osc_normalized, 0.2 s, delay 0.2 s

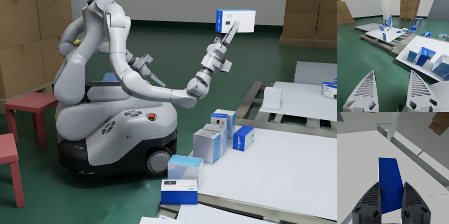R 500 -365 737, 55 30 78, -17 95 -25, 85. L 337 276 306, 77 2 -63, 1 -100 -2, 119. Base. Camera -252 -1965 948, 26 90 -34, 96 -27 0

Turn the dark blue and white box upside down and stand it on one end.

[0.201, -0.162, -0.236, 0.212, 0.207, -0.049, 0.22, 0.000, 0.000, 0.000, 0.000, 0.000, 0.000, -0.98, 0.000, 0.000, 0.000]
